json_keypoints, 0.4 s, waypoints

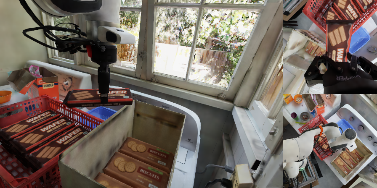R 475 -36 288, 2 0 -100, 57 82 1, 75. Camera 240 -392 482, 70 60 -38, 68 -73 11
{"arm": {"points": [472.2, -36.0, 407.5, 447.6, -75.1, 286.9, 501.6, 3.5, 288.1]}}

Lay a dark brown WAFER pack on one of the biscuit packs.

{"arm": {"points": [563.1, -138.6, 405.7, 537.4, -150.0, 285.7, 588.3, -126.5, 285.7]}}
